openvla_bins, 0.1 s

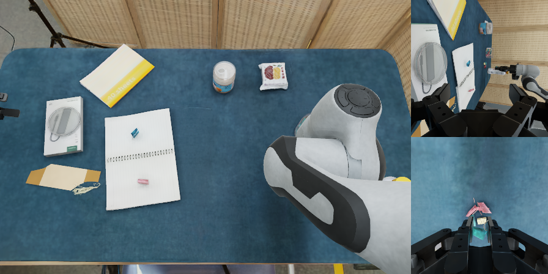R 233 66 733, 1 38 93, -100 1 0, 19. L -521 -83 754, 97 9 23, 25 -36 -90, 85. Camera 824, -1 -37 -93

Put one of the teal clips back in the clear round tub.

128 128 128 128 128 128 1 128 128 128 128 128 128 254
